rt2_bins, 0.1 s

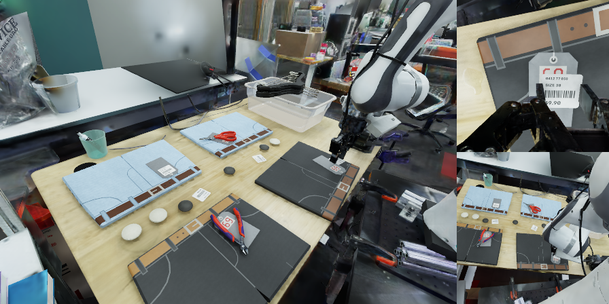R 307 -139 62, 0 0 -100, 36 93 0, 42. Camera 308 608 481, 42 -71 -56, -83 -55 7

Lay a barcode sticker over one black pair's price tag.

0 128 128 125 128 128 128 252
